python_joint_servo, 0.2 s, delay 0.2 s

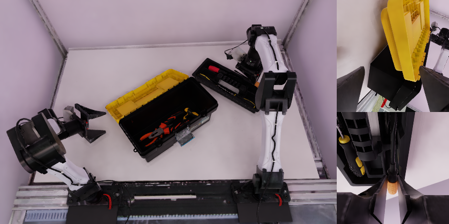R joints -2 142 137 -83 -1 -54, 463 -349 81, 3 1 -100, 79 -61 2, 18. L joints 33 93 35 -16 62 -31, 277 297 74, 60 -67 -43, 44 -17 88, 88. Camera -199 -9 956, 51 3 -86, -1 -100 -4
right.servo_j([-0.034, 2.479, 2.383, -1.452, -0.012, -0.940])
right.gripper.move(0.018)
left.servo_j([0.582, 1.624, 0.619, -0.279, 1.086, -0.536])
left.gripper.move(0.088)

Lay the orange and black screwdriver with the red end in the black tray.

right.servo_j([-0.034, 2.499, 2.362, -1.441, -0.029, -0.949])
right.gripper.move(0.000)
